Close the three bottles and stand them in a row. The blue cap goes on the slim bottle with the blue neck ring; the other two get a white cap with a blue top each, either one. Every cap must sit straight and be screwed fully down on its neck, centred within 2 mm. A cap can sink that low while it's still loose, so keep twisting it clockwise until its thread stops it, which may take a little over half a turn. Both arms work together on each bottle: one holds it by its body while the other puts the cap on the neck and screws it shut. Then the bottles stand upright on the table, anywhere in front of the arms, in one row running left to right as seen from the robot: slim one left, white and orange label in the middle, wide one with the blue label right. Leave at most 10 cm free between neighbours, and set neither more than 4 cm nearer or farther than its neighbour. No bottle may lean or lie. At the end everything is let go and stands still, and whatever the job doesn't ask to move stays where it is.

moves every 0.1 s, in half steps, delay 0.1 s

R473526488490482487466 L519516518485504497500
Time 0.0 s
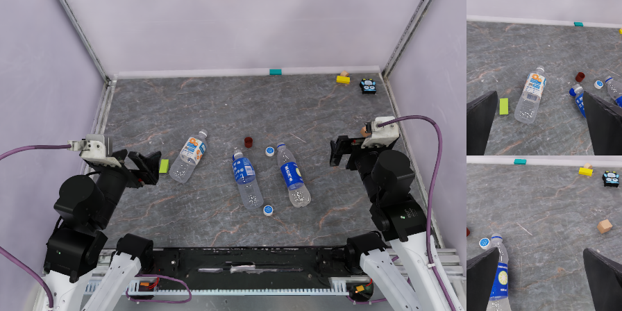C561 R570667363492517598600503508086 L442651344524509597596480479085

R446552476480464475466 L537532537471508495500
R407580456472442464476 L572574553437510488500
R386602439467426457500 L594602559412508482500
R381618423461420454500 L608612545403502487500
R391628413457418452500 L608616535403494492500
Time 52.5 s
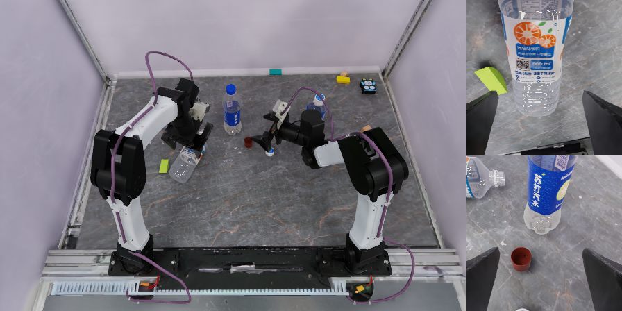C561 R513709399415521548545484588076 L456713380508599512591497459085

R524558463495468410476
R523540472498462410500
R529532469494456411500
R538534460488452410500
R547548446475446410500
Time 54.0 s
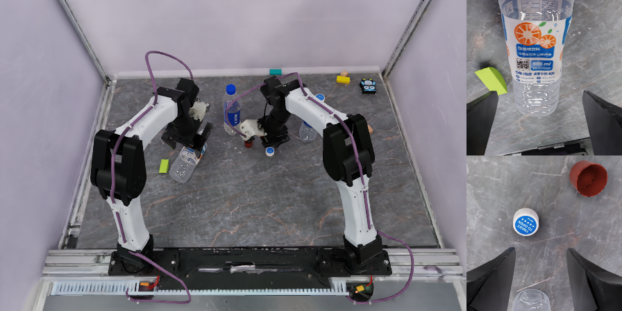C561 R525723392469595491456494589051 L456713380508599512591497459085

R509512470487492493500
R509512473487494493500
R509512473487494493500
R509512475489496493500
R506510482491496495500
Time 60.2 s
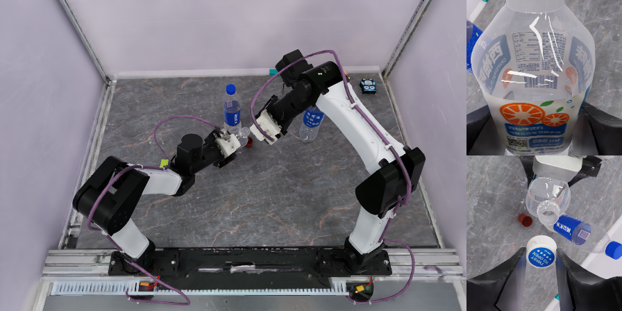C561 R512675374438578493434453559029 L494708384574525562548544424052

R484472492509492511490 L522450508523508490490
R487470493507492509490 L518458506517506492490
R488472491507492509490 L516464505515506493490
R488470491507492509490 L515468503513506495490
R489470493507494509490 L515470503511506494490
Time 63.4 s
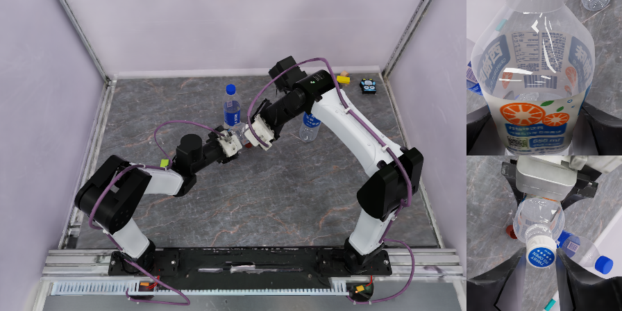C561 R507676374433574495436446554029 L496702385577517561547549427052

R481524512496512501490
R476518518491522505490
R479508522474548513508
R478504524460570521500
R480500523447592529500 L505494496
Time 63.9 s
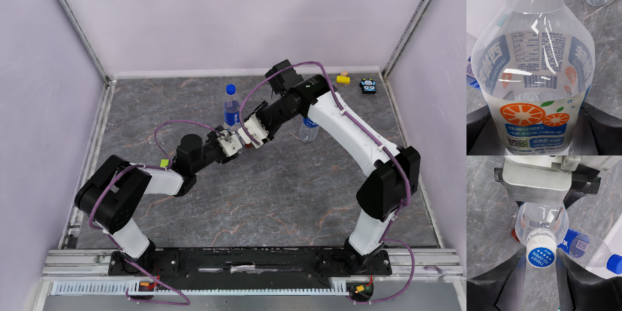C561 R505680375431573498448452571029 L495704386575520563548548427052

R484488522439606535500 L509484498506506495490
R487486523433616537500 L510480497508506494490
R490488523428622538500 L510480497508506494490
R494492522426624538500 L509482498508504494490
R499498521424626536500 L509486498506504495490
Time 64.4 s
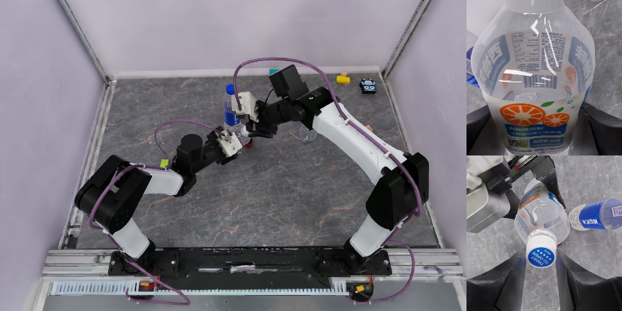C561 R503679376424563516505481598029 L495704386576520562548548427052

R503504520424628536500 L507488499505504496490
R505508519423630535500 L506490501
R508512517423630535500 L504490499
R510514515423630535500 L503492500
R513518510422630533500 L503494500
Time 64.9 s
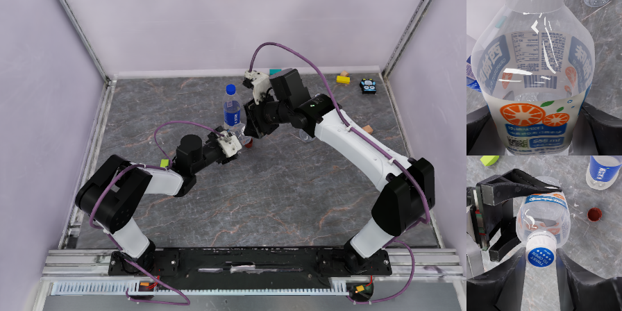C561 R503678378433563540568530567029 L496703385577517562548549427052

R516520505421630532500
R518520501419630530500
R519520498419630530500
R518520496418630528500 L495500504
R518520494418630528500 L495502504
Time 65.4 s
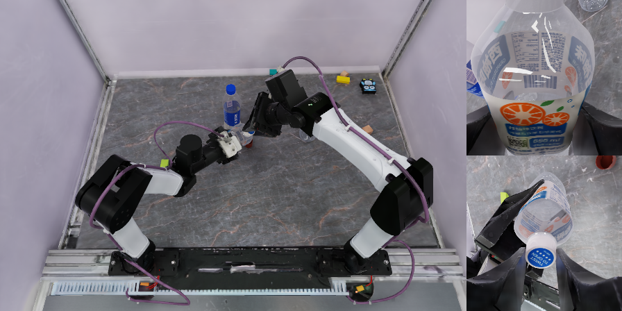C561 R505678379454574549579559486029 L497702385579516560546549426052

R515516496423624528500 L494502505
R513512497428618525500 L494502505
R508510501444596519500 L494504505498494501490
R507506505455576514500 L494504505498494501490
R505506506473552508500 L494504505498494501490
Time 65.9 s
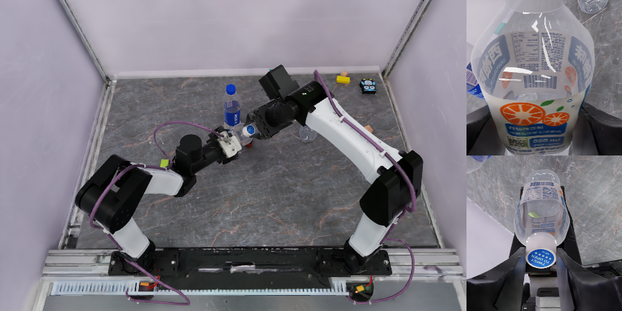C561 R506679379470587539540548422030 L497702385579515560546549426052

R505504506485534504500 L494504505
R505504506493520501500 L495504504
R505504506497512500500 L497504502
R502502506499508498514 L497504502
R502502506500506497511 L497504502
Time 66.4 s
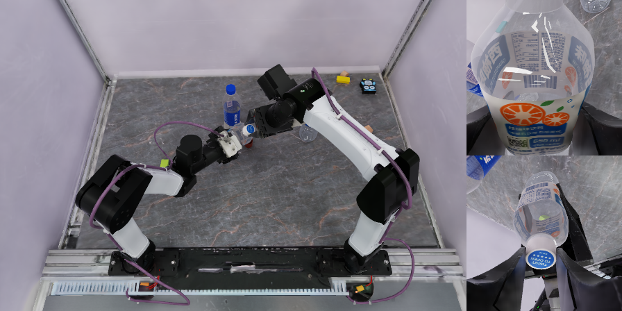C561 R507679379472589535523542412030 L497702385578515561547549427052

R504502505500504497509 L497504500
R505500503 L496506501
R506498501 L496504501
R506498501 L496506501
R504500499 L496506501
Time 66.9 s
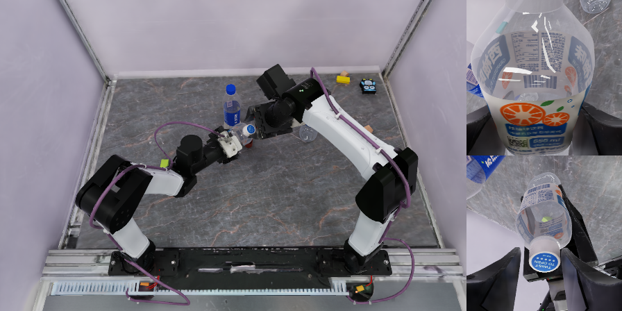C561 R507680380473590536521541411041 L497702385578515561547549427052

L496506501
L497506500
L497506500
L499506498
L499504498
L499504498
L499504498
L499504498
L500504500
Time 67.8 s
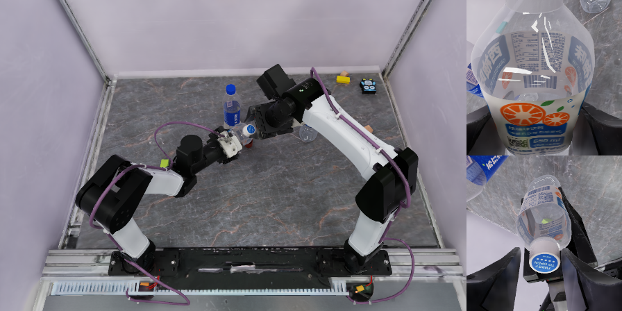C561 R507680380474590536521541412041 L497702385578515561547549427052

hold
hold
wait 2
R520482484496498495500
R541464471492498493500
R552434472496504498500 L491500507498492497490
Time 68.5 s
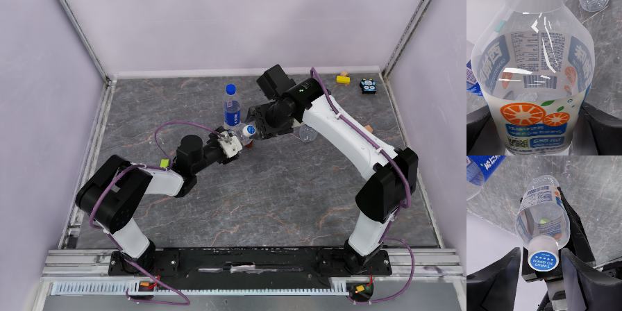C561 R508680378476591534524539411041 L497702385578516561547549427052

R557406478501510504500 L484500515492484493490
R562382479510520513500 L501480534488468479490
R564370475515524519500 L521460550486454463490
R556390471515524519500 L567436567487444444490
R548410477512522519500 L607434572486440430490
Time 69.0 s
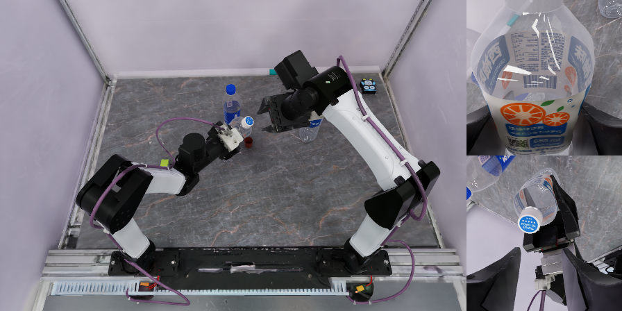C561 R518660375473587542515546413041 L500696390569510572563541434052

R531448491507516512500 L615472588489432427490
R517476502501512507500 L604504601492424428490
R508492507498510504500 L583540616498424433490
R506494508498508504500 L568558619504428436490
R505494509500508503500 L539572592506444449490
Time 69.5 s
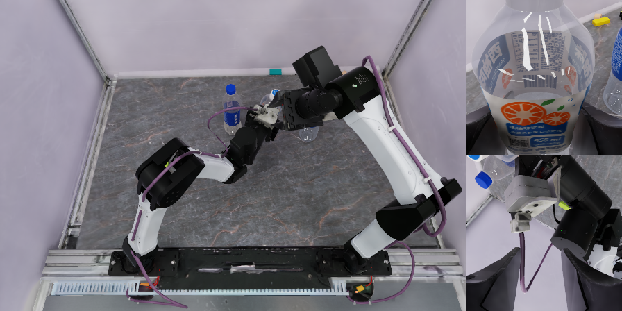C561 R521654372472585545510550414041 L525697407543494590590515458052

R505494509500506503500 L518584562506458462490
R503496508500506503500 L498574524503476478490
R503498508 L498558507502486483490
R501504504 L498530497501494489490
R500504503 L505508496503498488490
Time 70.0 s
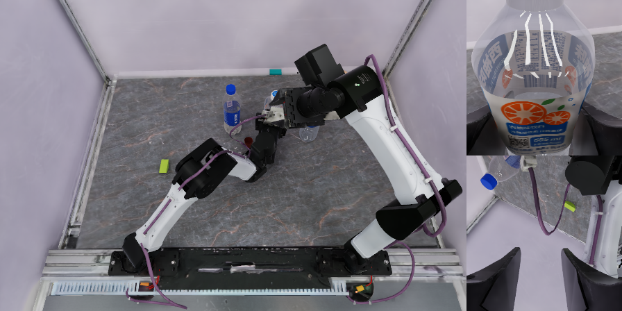C561 R522653373472584546506550413041 L529712417520488597598502480052

L506504495503500490490
L509506495503502490490
L509508495502502493490
L511510494502502493490
L509512495
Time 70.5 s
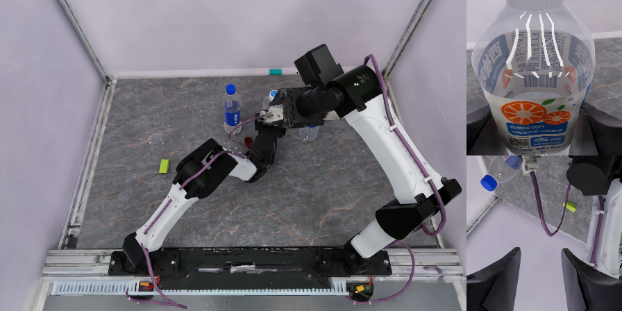C561 R522653373472584546506549413041 L529710418519486597598499480052

L506514495
L503510498
L500502500
hold
hold
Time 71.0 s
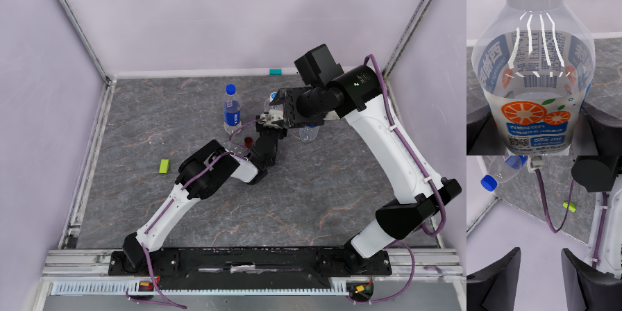C561 R522653373472584546506549413041 L530712417520485597598498480052

hold
L498500501498500501534
L498500501498500501534
L498502501498500501531
hold
hold
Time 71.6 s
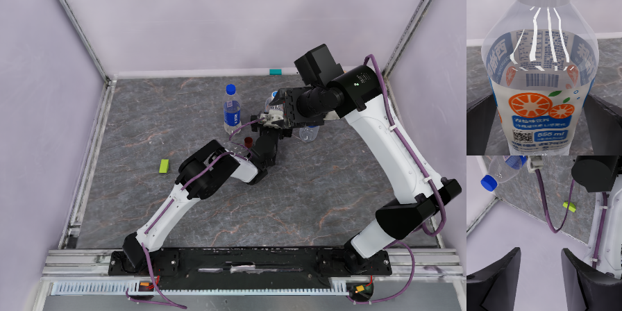C561 R522653373472584546506549413041 L530712417520485597598498480085

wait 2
L496496501500498500500
L493492501502496499500
L487486477
L486482453
L482478428
L485460413
L487434411509498488500
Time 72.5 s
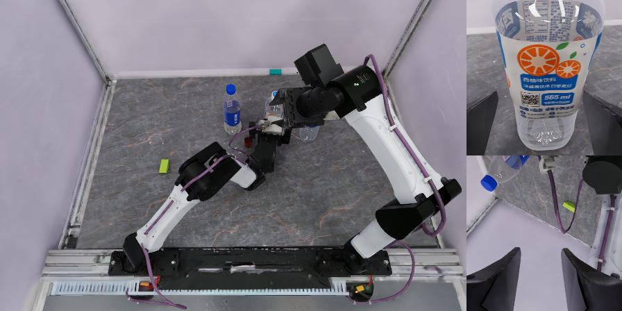C561 R522653373472584546506549413041 L528716410519489598598500481085

L482426415509498483500
L472440413505498481500
L464460409500500480500
L461478421498500481500
L464486437496500482500
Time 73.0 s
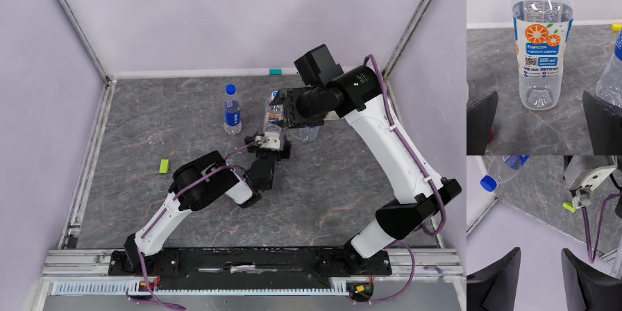C561 R522654373472584546506549413041 L525711393520489597598495479085

L473484465500500484500
L481480482501500489500
L488474491503500490500
L492474493504500492500
L492476493502500493500
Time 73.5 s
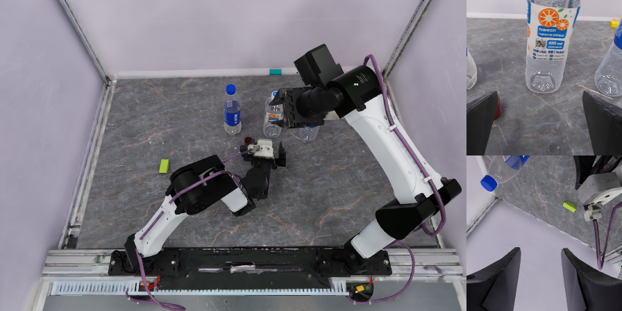C561 R522653373472584546506549413041 L522712388519490598597490480085

L492478493502500493500
L493480495
L496486495
L499496498
L500504497
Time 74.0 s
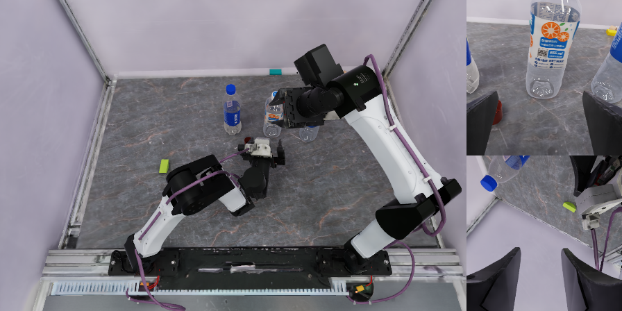C561 R522653373472584546506549413041 L521708387519488597597487480085

L502506499
L502506499
L502506499
L500506500
L500504500
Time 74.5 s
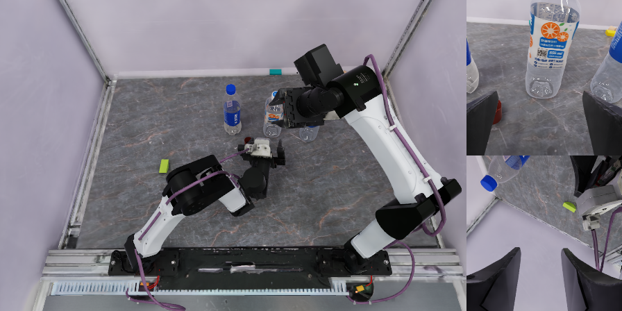C561 R522653373472584546506549413041 L521708387519488597597487480085

L500504500
L500504500
L500504500
L500504500
L500504500
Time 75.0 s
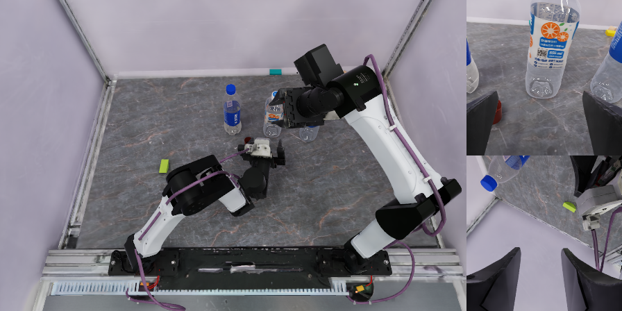C561 R522653373472584546506549413041 L521708387519488597597487480085

L500504500
L500504500
L500504500
L500504500
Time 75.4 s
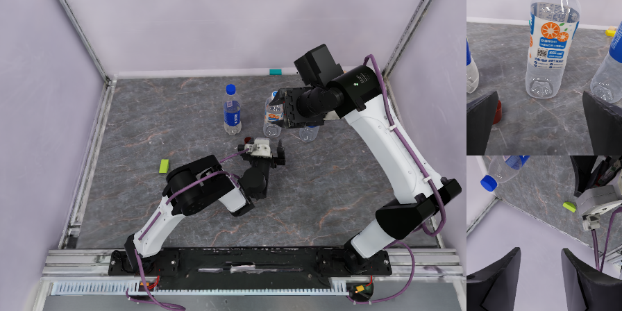C561 R522653373472584546506549413041 L521708387519488597597487480085

L498504501
L500504500
done
